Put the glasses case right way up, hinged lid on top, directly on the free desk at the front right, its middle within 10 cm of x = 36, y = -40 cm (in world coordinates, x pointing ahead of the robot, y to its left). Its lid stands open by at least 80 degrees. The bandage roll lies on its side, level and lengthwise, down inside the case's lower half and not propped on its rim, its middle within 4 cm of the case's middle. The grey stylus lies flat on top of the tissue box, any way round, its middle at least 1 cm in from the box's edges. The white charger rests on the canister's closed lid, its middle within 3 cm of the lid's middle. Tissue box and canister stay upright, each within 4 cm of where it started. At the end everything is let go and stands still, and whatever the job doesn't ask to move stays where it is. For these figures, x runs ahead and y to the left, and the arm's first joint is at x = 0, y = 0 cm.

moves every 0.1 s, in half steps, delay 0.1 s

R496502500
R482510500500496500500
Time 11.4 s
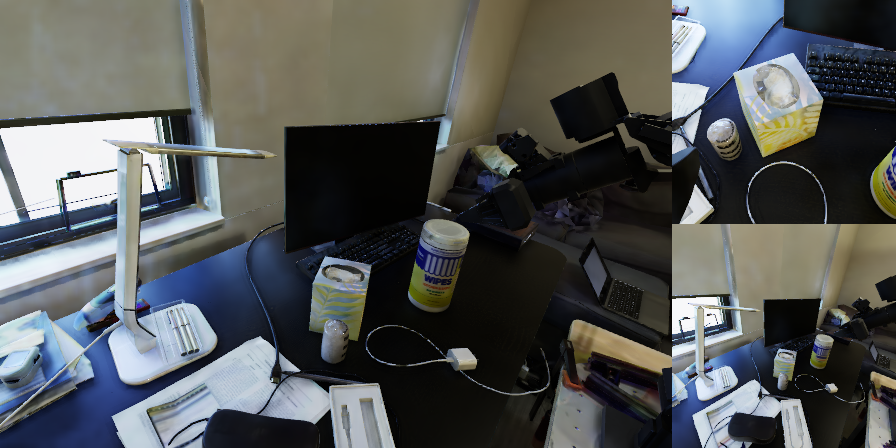C527 R559553377436562545558501582086

R464520500501494502500
R445530499503490501500
R429540494502488504500
R417550487502486504500
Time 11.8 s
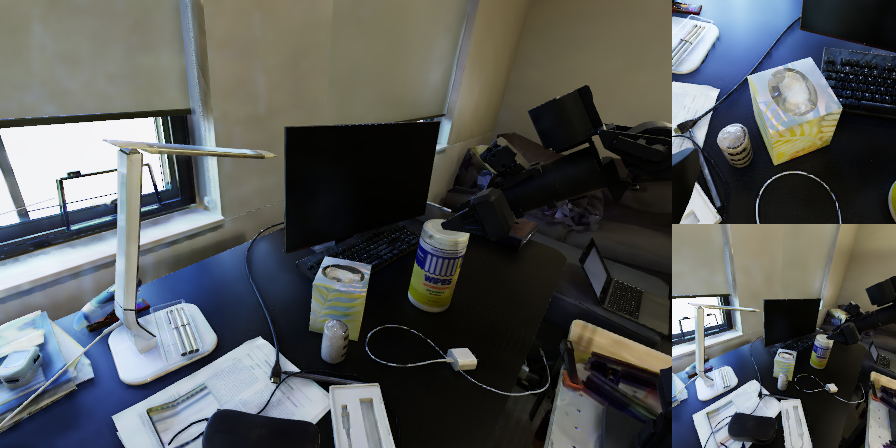C527 R550557376433562541553501585086

R408560478502484504500
R403570469502482504500
R404580457503480505500
R406586445503480505500
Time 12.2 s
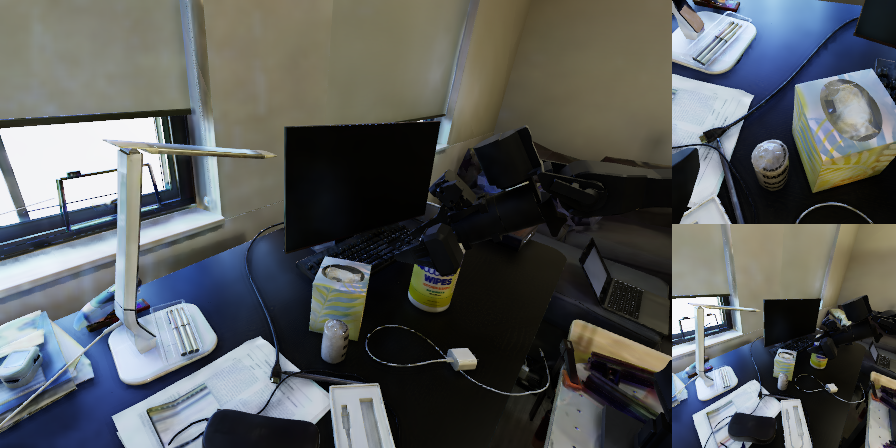C527 R532571371427559534542501591086

R413590435503478505500
R422592423503478505500
R433592418503478505500
R446592413503480505500
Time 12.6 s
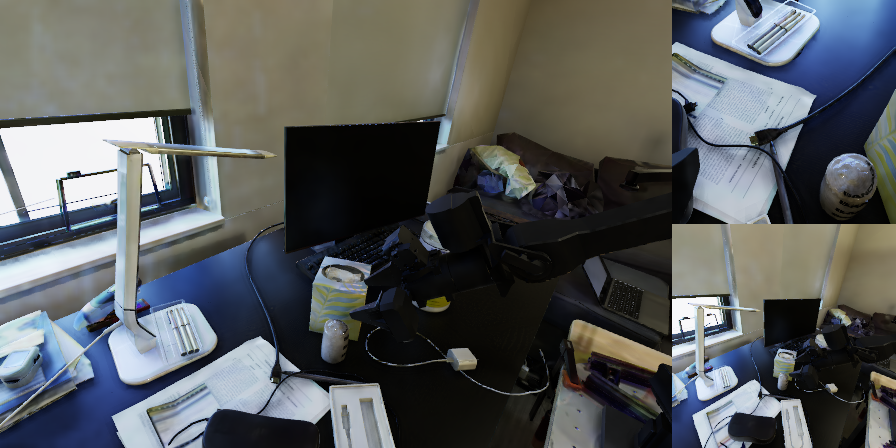C527 R515589357421556523528501596086

R459588411501480506500
R472582411500480504500
R482574417500482504500
R489564427500486504500
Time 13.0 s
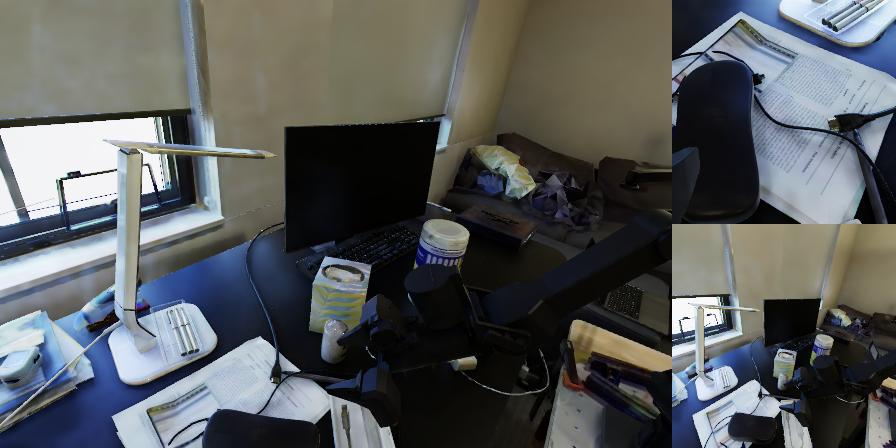C527 R508607339416553512514500599086

R497554437500488504500
R501540450500490504500
R503530462501492502500
R501516479
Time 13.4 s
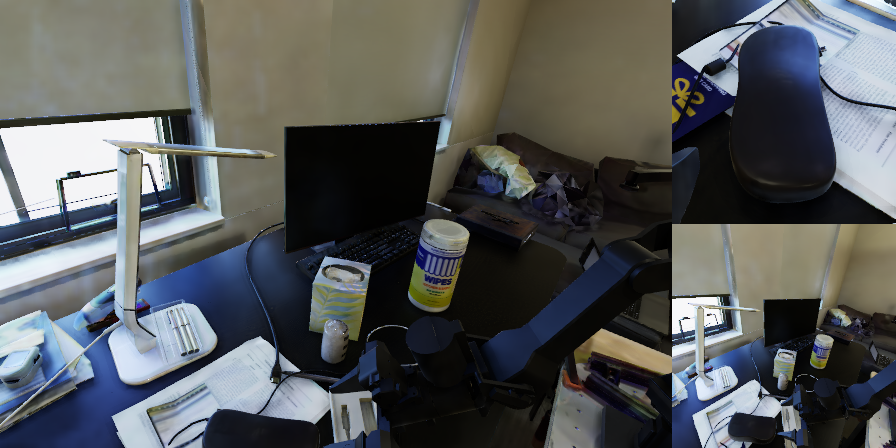C527 R507617327414551505506500600086

R501506493
hold
hold
hold
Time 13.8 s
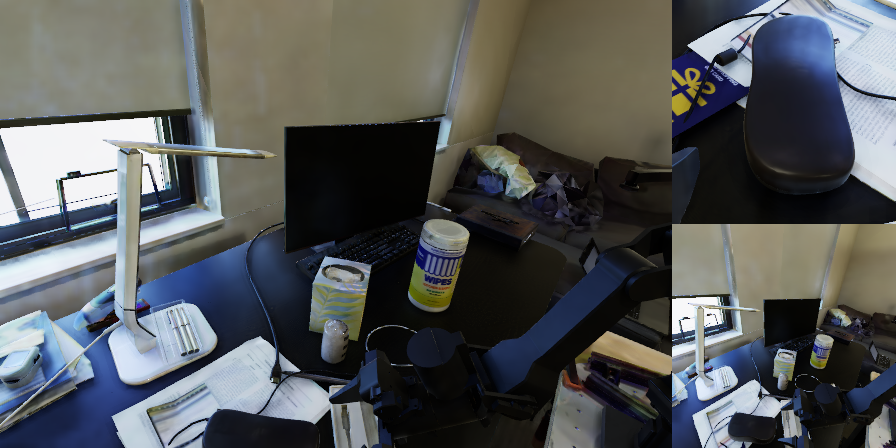C527 R508619325414551504505500600086

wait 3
R489506501
R466524504
R440548506
R428566505
R436566506501500502500
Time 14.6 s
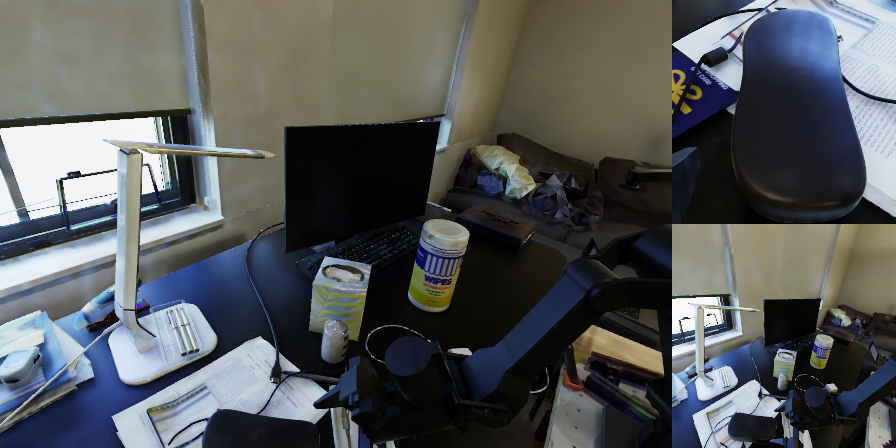C527 R500626326414551505505500600086

R459550503
R483522502
R495504498
hold
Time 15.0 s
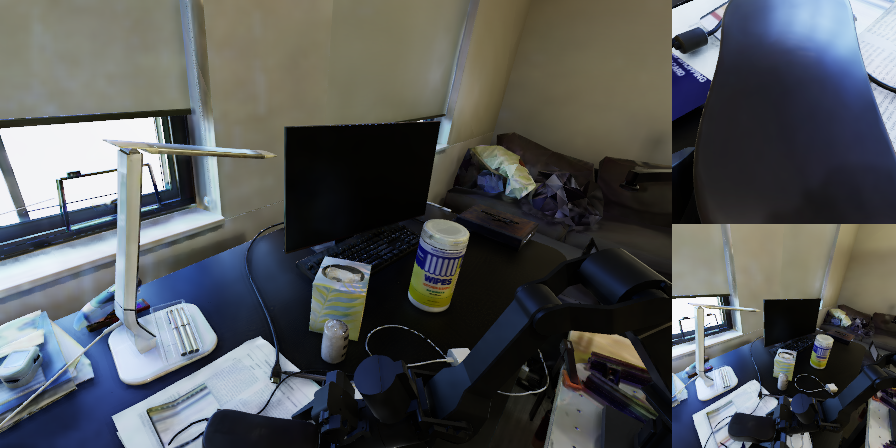C527 R493634327414551505506500600086

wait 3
R498500501500500500495
R500502500500498500495
R501500502498500501490
R502502499500500500490
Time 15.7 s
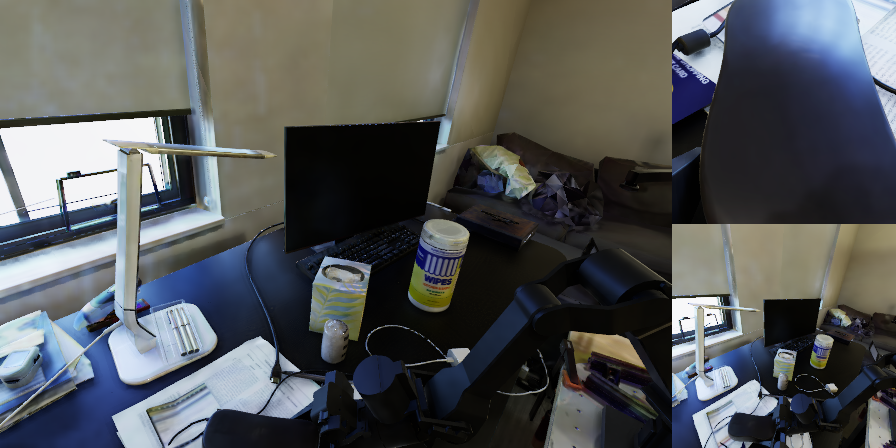C527 R493634327414551504505500600078

R500500500500500500490
R500500500500500500490
R500500500500500500490
R500500500500500500490
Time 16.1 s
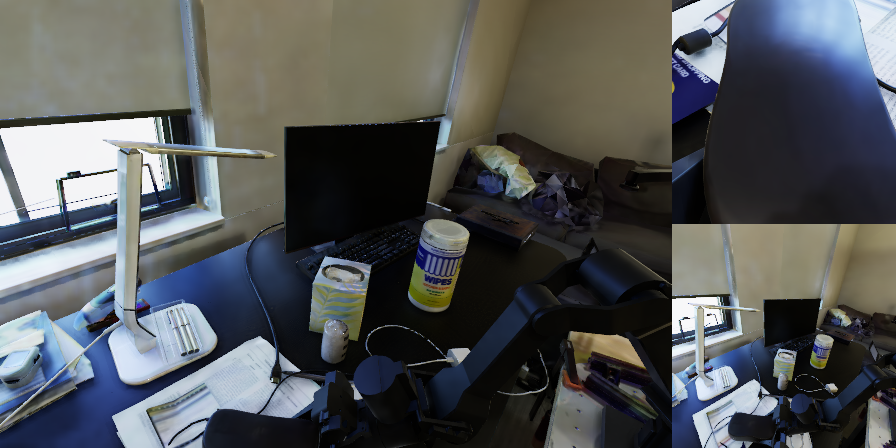C527 R493634327414551504505500600072

R501502502500500500505
hold
hold
hold
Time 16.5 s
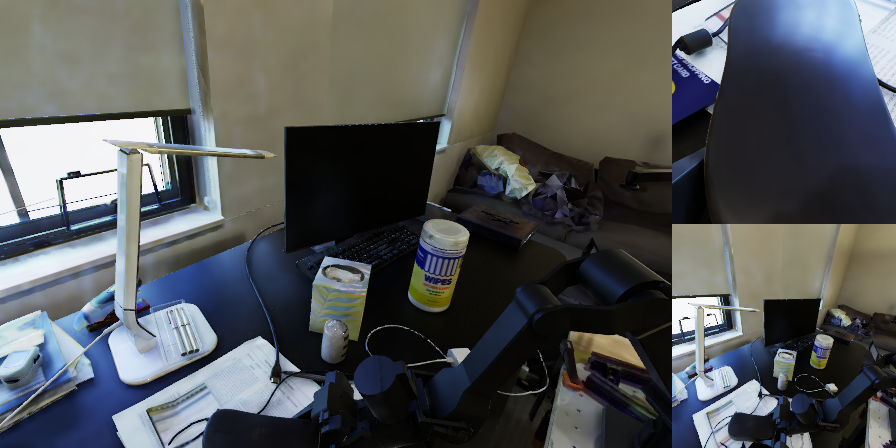C527 R493634327414551504505500600072

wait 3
R500496504
R500486518505500502500
R503476541512502501500
R504460561519504502500
R509448579526506502500
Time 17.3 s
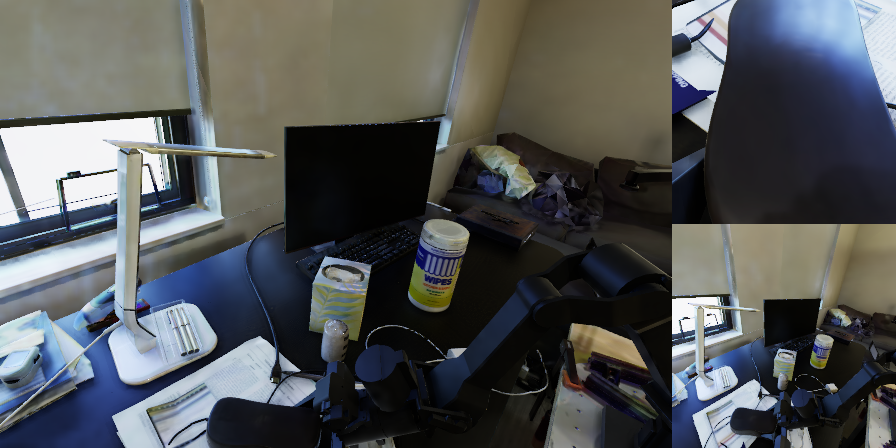C527 R494631332414550507505495600072

R514440594530506502500
R523428610534508501500
R533420620538510499500
R546414629543510496500
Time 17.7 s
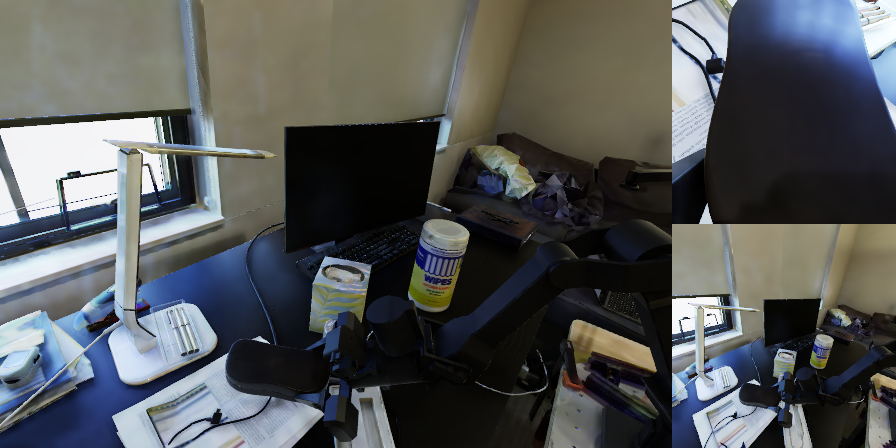C527 R497619352414547521510474596072

R559410636546512494500
R572408636549514491500
R589406634550514488500
R602404629551516485500
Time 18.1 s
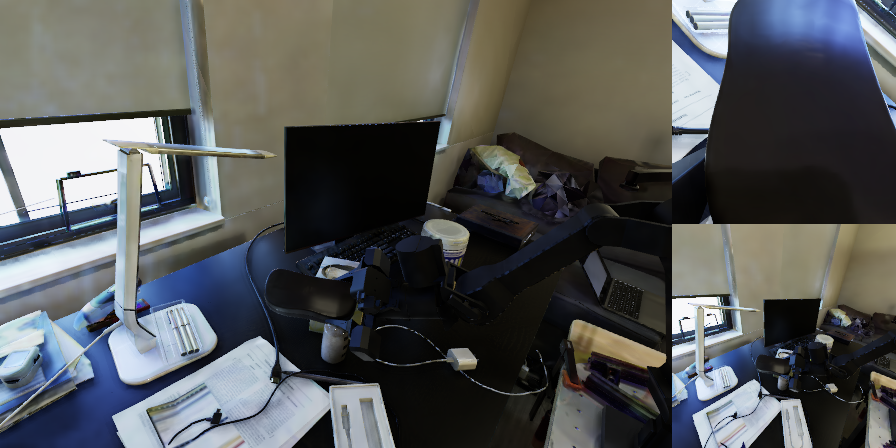C527 R509601379418541541514445582072

R614406621553518480500
R622410610551518476500
R633414601549520473500
R637418587545520470500
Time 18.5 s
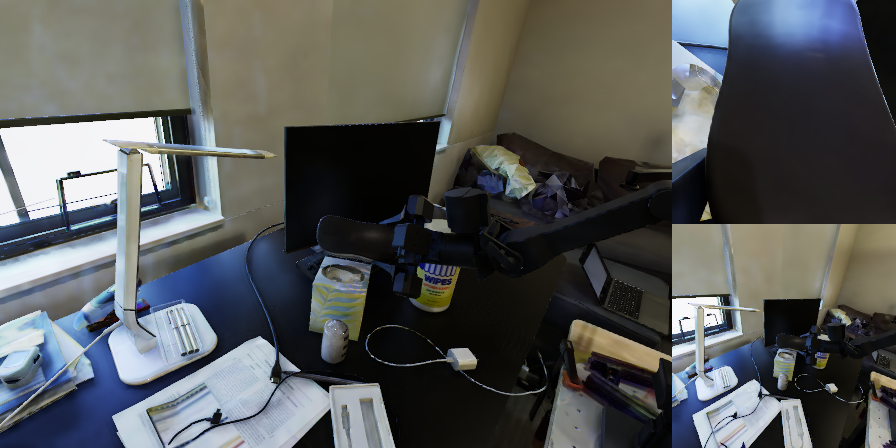C527 R532582403429533562512418557072

R637420569543520469500
R637428556539522466500
R635436543536522466500
R628440531534520465500
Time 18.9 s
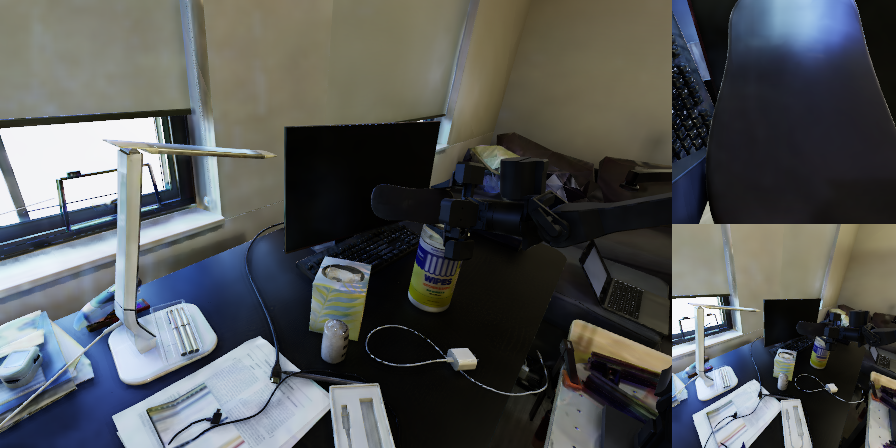C527 R559567417445526579498405530072

R618448520530520467500
R605454511525518469500
R592462504519516472500
R579468500517514476500
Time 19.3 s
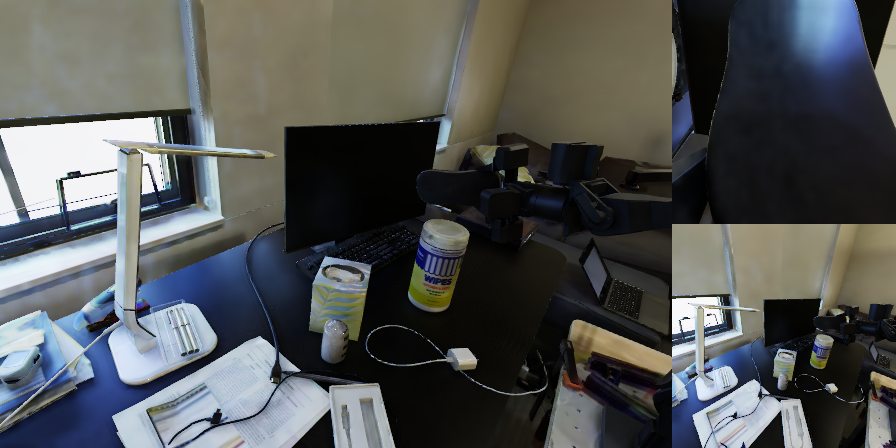C527 R582557421461520590479403513072

R562476498512512480500
R546484497509508486500
R526488498505504493500
R508496498
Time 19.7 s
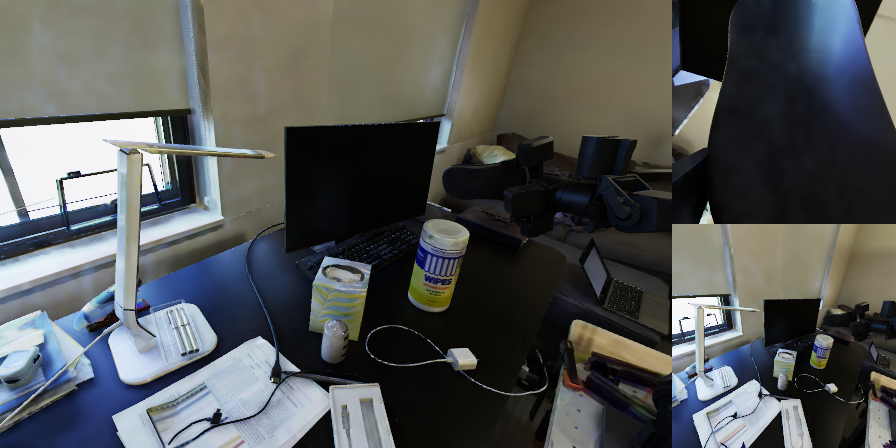C527 R593553421470518594467406507072

R501496497
hold
hold
hold
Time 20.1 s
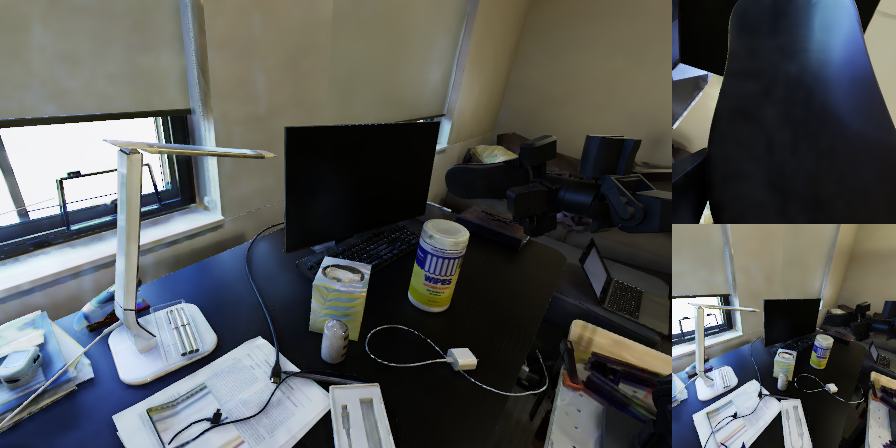C527 R594552421470517594467406507072

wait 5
R500500504501500497500
R502508517500502491500
R503514532501502479500
R509522547501504470500
R513532561500504462500
R518542574500504455500
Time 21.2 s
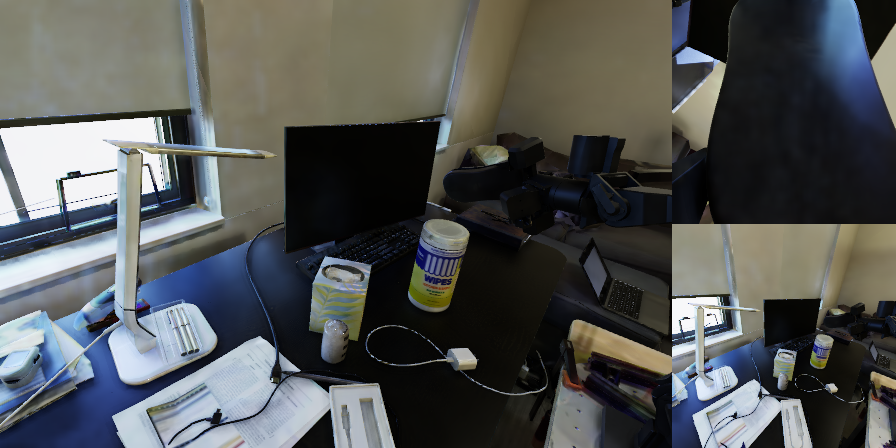C527 R595556428474521594453412507072

R521550581499502451500
R530560588498500447500
R535570590496500444500
R540576592493498443500
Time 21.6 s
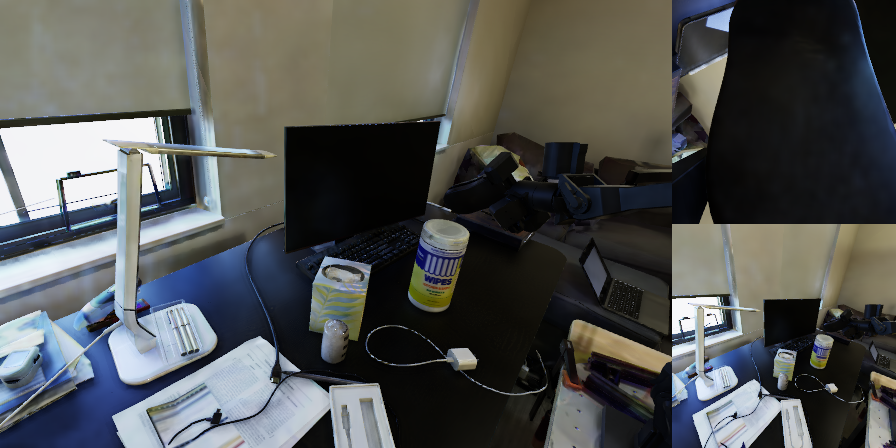C527 R600567444483530594426433508072

R545586587492498441500
R549592583491496444500
R552594575490494446500
R552594566489494452500
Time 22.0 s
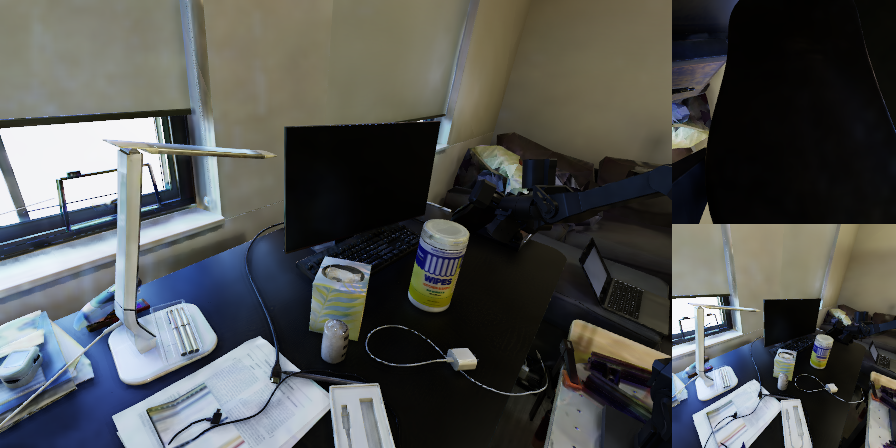C527 R610586461493540591406467508072

R551586555489494456500
R545580544490494463500
R535566534491492469500
R528550524494494479500
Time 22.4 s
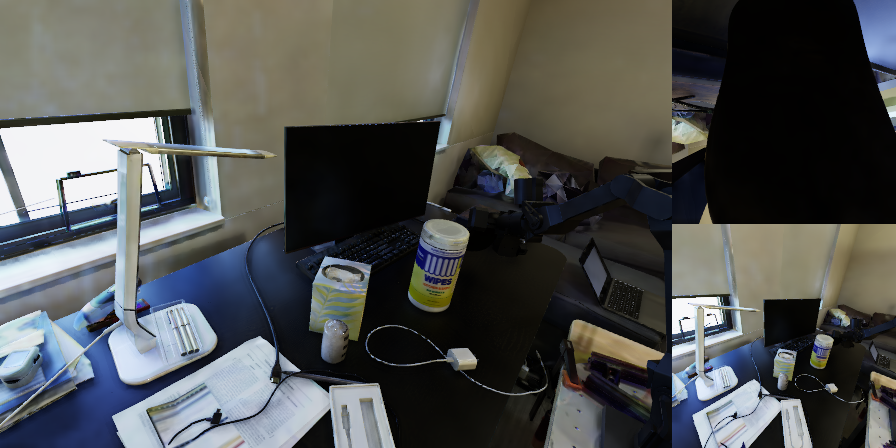C527 R619603470501548588400495504072

R518530513495496487500
R505514506
hold
hold
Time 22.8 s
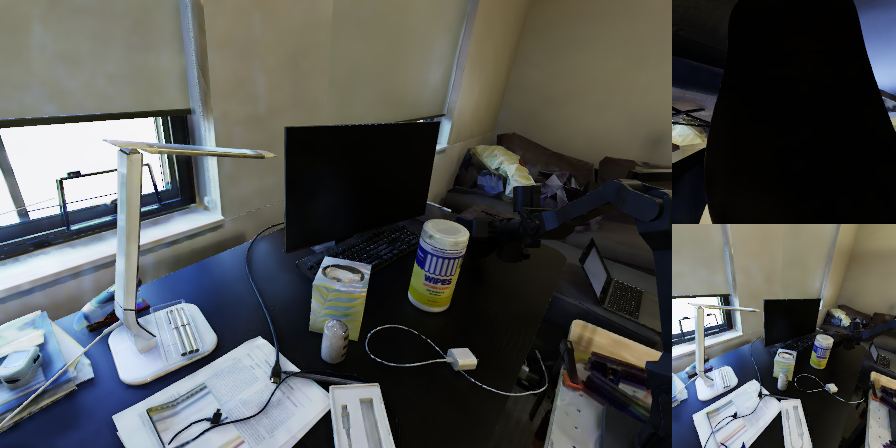C527 R623609473503550586400503501072

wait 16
R501506488500500500509
R501514479
R499518476
R497516477500500500509
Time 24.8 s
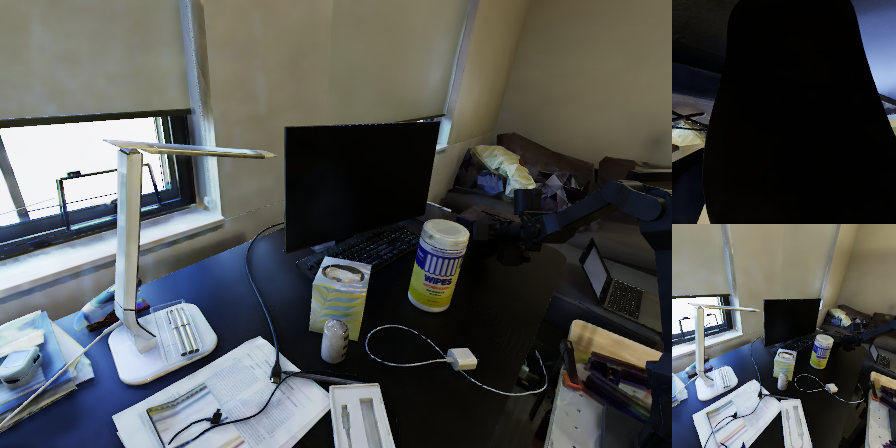C527 R623610470503550587400503501074

R498518474
R498516479497500499500
R501520479496500500500
R498522479494500501500
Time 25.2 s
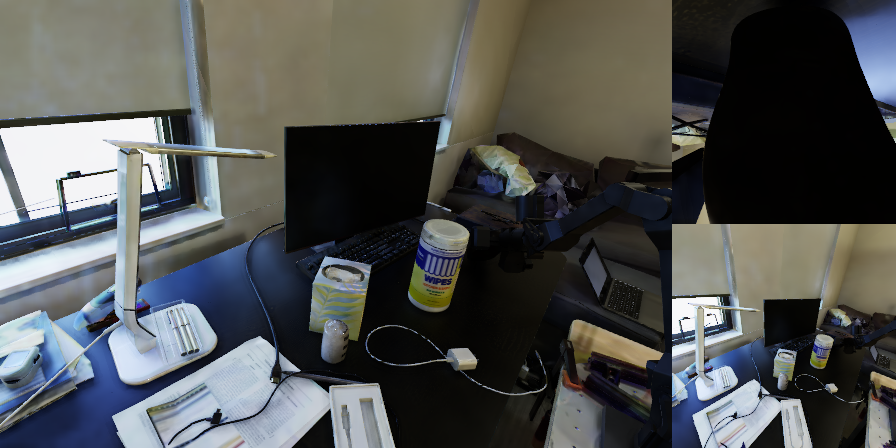C527 R623612466503550587400504501074

R499526476493500499500
R496526475493500499500
R498528474493500499500
R498524479
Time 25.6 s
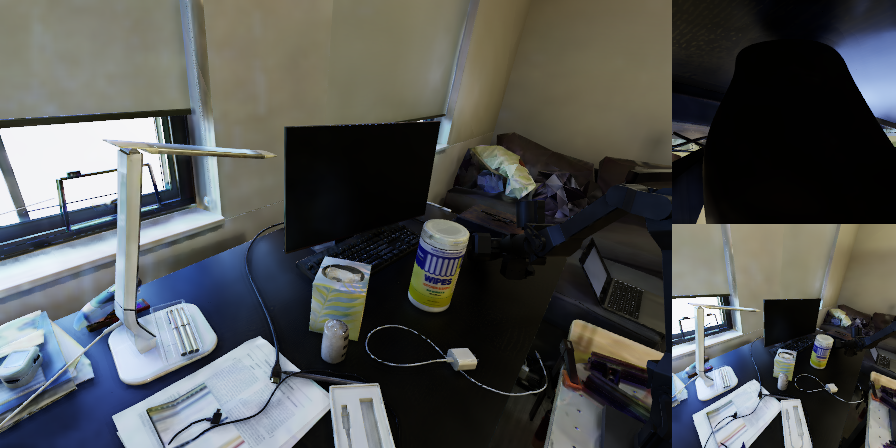C527 R622616461503553584400504501074

R498524483494500501500
R496526484492498502500
R498526483491500500500
R497528481491500500500
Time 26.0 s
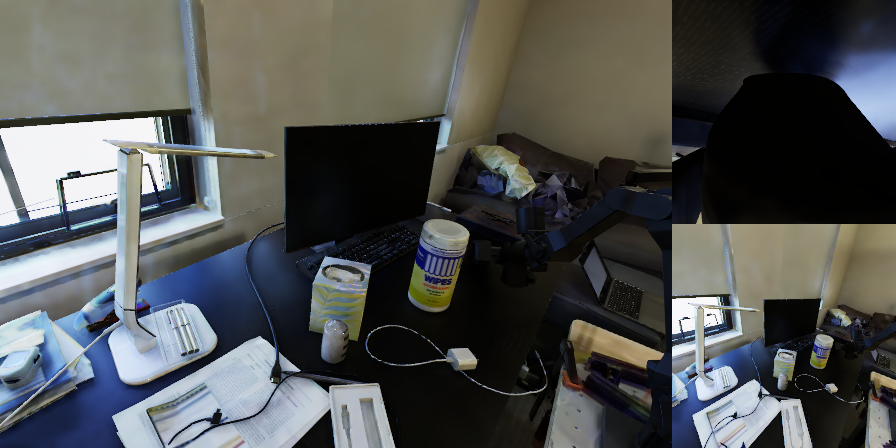C527 R622620458503557582400504501074

R497526486491500500500
R498524487491500500500
R497518490494498501500
R497520490494498501500
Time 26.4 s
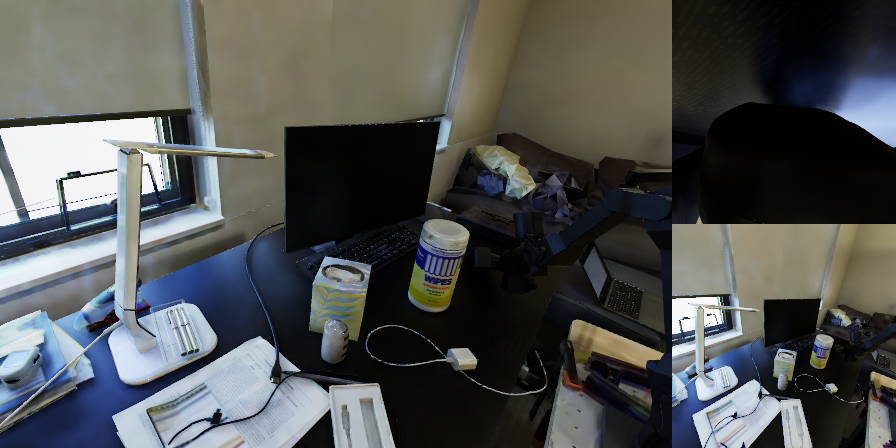C527 R622625455503561579400504501074

R501518493493500499500
R499516494494500501500
R498512496494500501500
R498514496494500501500
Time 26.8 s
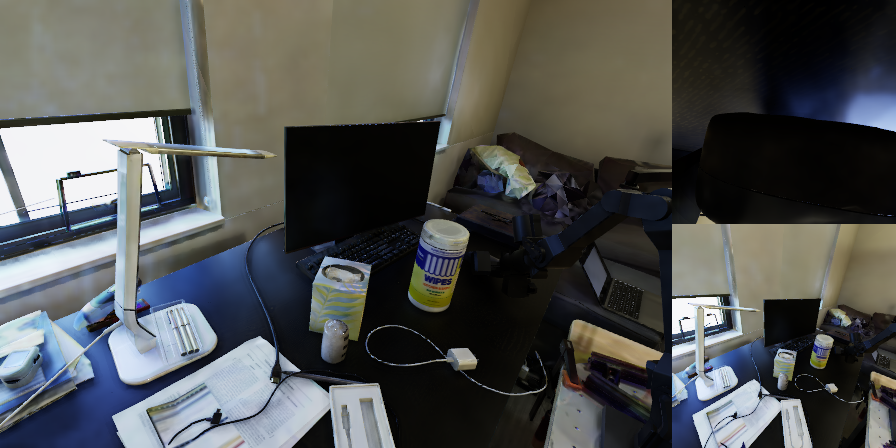C527 R622628453503565576400504501074

R498512496
R498512496496500500500
R498510496
R499512498494500501500
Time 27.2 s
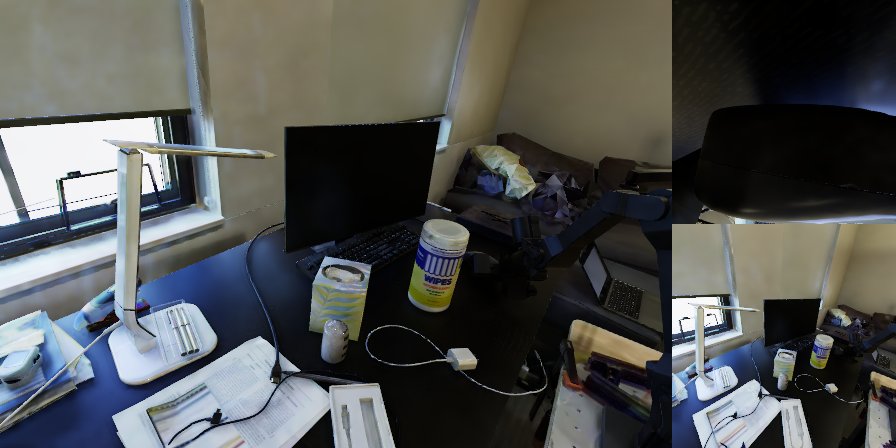C527 R622630453503567574400504501074

R498510496
R498510496496500500500
R499510498496500500500
R499510498
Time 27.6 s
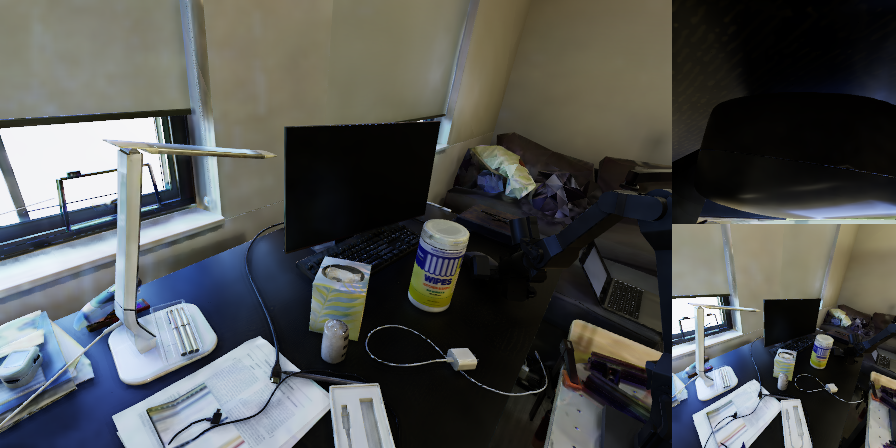C527 R622632452503569572400503501074

R498510496496500500500
R498510496
R498508496496500500500
R499506498
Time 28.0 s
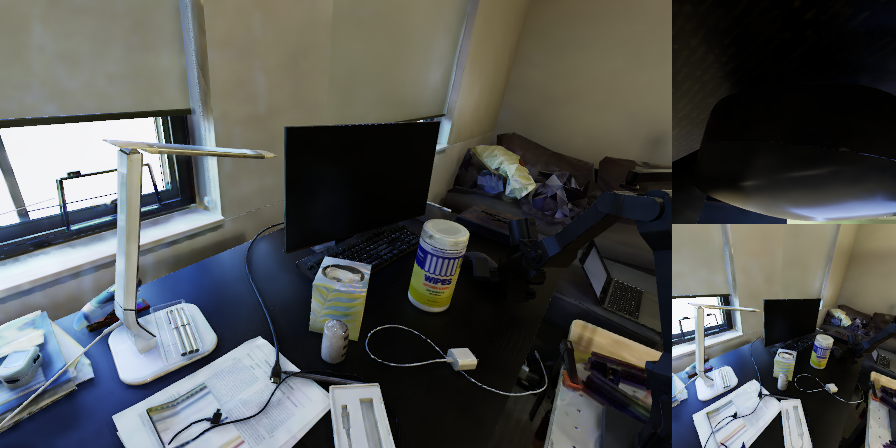C527 R622633451503571570400503501074

hold
hold
hold
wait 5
R502500499500500500514
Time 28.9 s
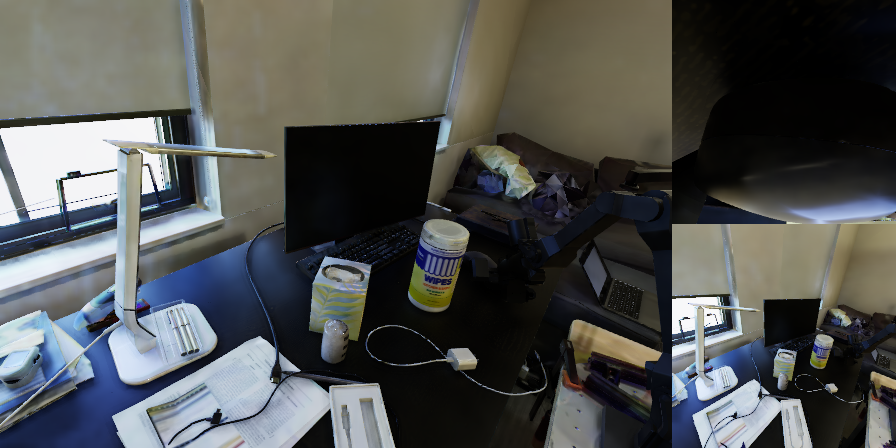C527 R622634451503572570400503501074

R501500502500500500512
R500500500500498500508
hold
hold
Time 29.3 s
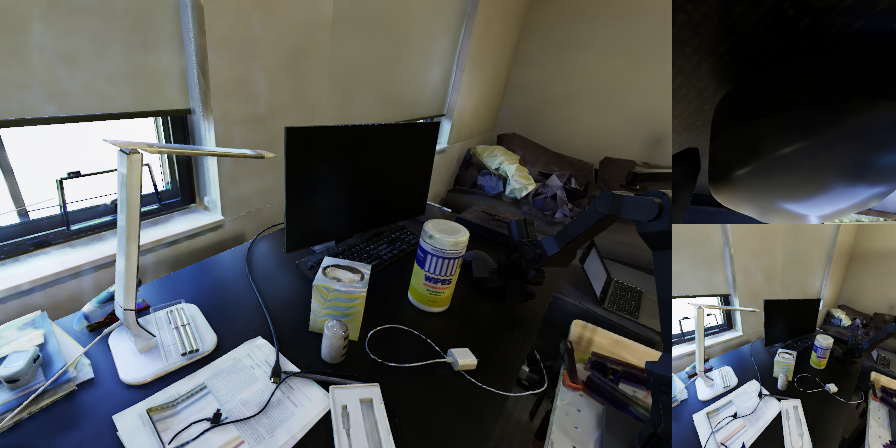C527 R622634451502572570400503500086

hold
hold
hold
R501500502502502499500
R498498505509504495500
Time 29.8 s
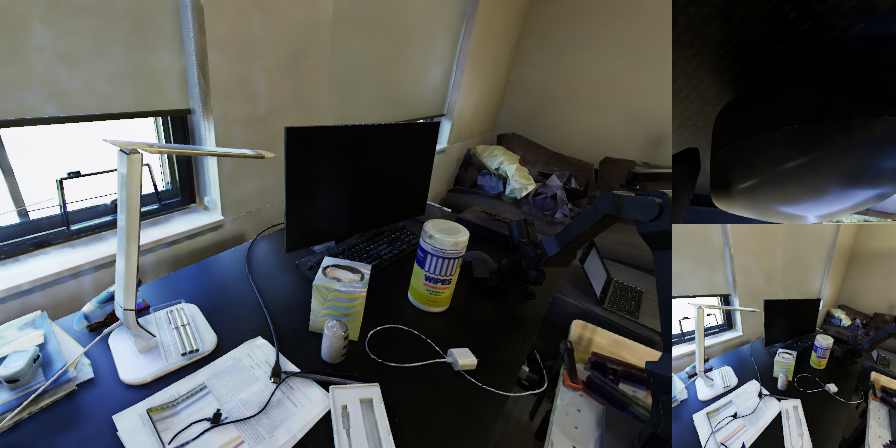C527 R622634451502572570400503500086

R496496506519508493500
R497494504526512489500
R496490500528514488500
R496486497529516490500
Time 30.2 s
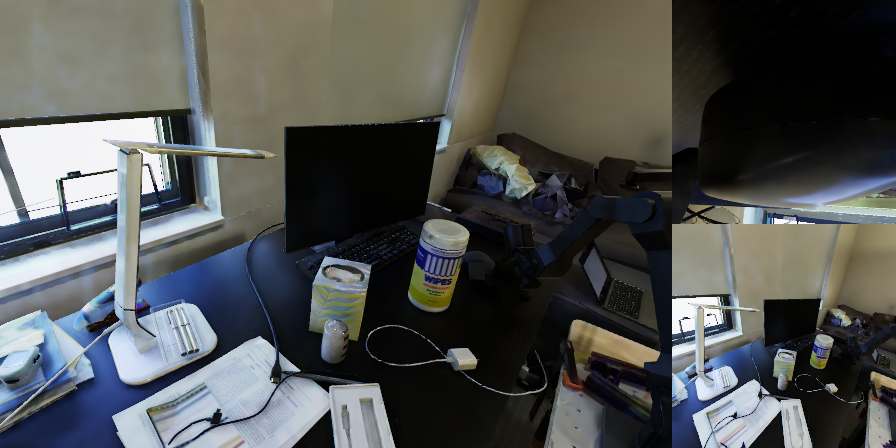C527 R621633452510561578401509506086

R498484492528516493500
R499484489522512495500
R500492491514508497500
R501496497506504499500
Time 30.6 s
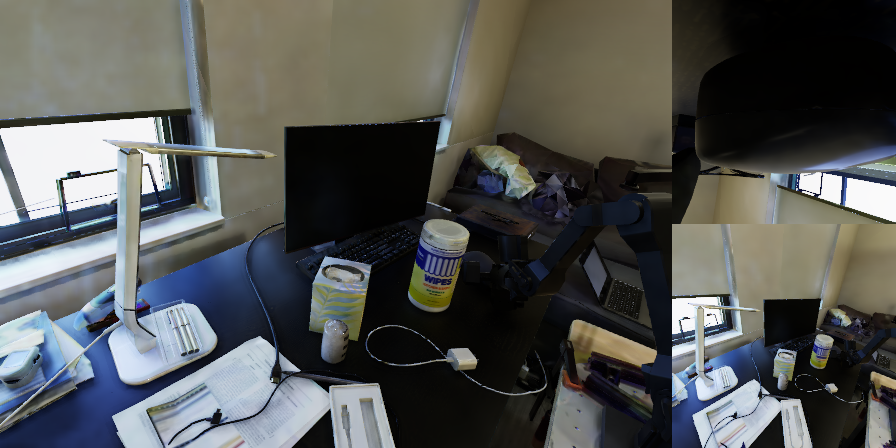C527 R621630451520546586402512516086

hold
hold
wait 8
R500500500500500500495
R500500500500500500495
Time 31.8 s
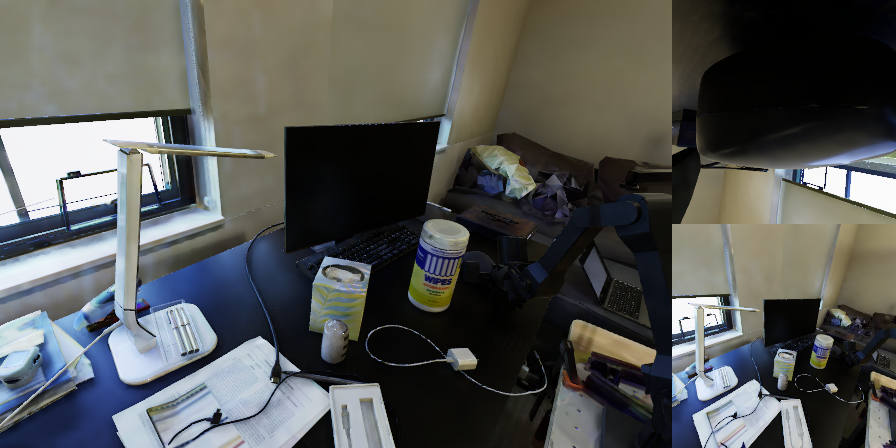C527 R621629451521545587402512517085

R500502500500500500495
R502502499499500498495
R500500500500500500495
R498498501500500500495
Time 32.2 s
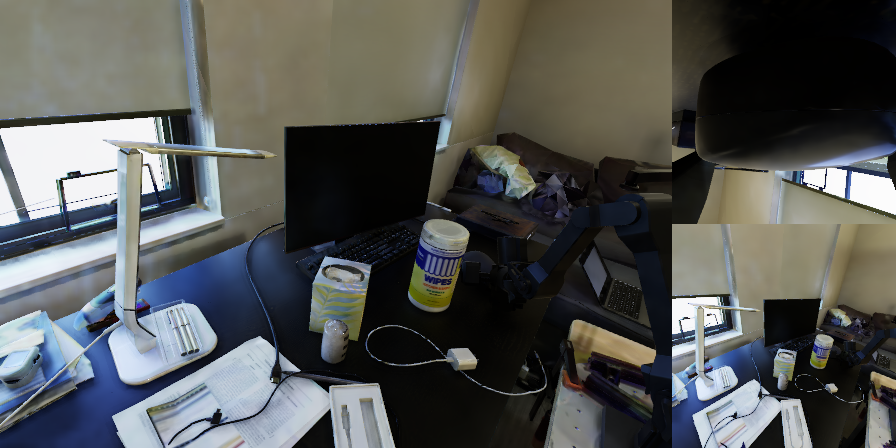C527 R621630451521545587402512518074

R500500500500500500495
R501498502500500500495
R502494499499500516495
R504490500497498533495
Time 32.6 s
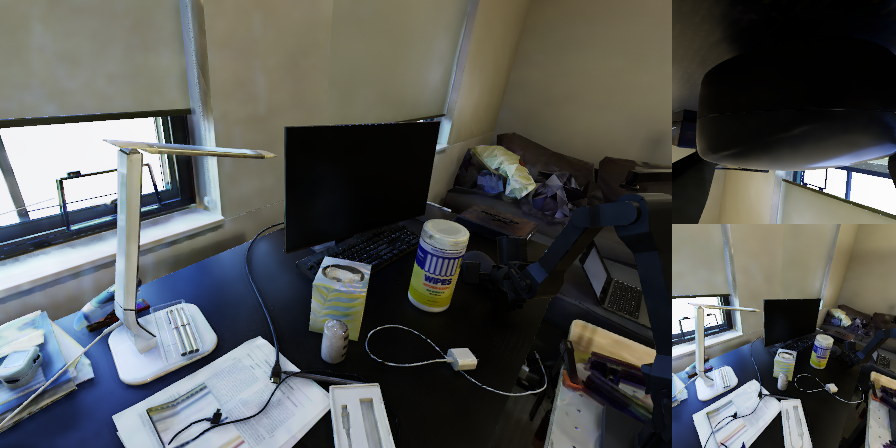C527 R621629451521545587402511518073

R504488500496498540495
R504488500495498539508
R503488501495500539500
R506490499496502540500
